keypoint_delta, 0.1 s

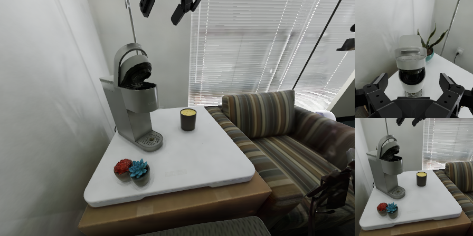R -35 -74 343, -62 61 49, 64 3 76, 85. Camera 378, -1 50 86, 100 2 0

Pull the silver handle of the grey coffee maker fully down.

R481507514495492495486487503
